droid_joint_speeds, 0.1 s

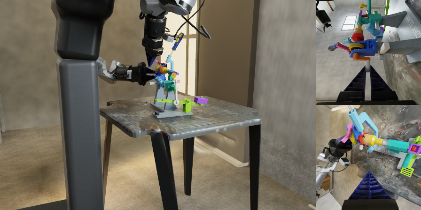R joints -68 -48 68 -126 -63 60 -9, 273 42 219, 14 51 -85, 22 -85 -47, 0. L joints -4 26 0 -60 138 69 -54, 376 195 153, 61 -79 1, 0 -1 -100, 13. Camera -218 -1180 325, 39 90 -22, 92 -40 0

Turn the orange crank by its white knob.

[0.00, 0.00, 0.00, 0.00, 0.00, 0.00, 0.00, 1.00, -0.06, 0.05, -0.01, -0.13, -0.02, -0.13, -0.15, 1.00]
